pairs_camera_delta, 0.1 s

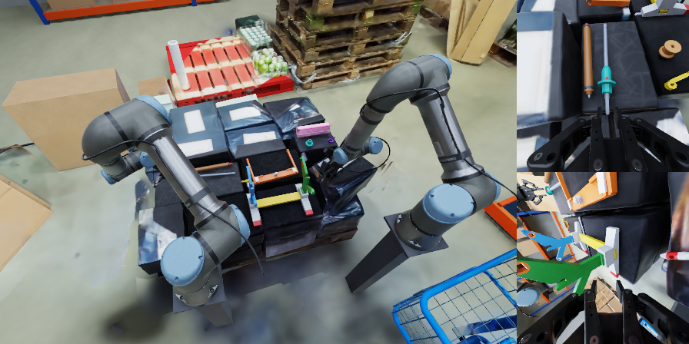R 314 50 1279, -62 78 4, 63 46 63, 41. L -445 17 1380, 45 49 75, 15 78 -60, 28. Camera 1146, -1 -61 -79

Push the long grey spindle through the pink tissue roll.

R: position x=+0 y=+0 z=+0 | L: position x=+4 y=+4 z=+7 rotation rx=+0.1 ry=+0.0 rz=+0.0 grip=+1
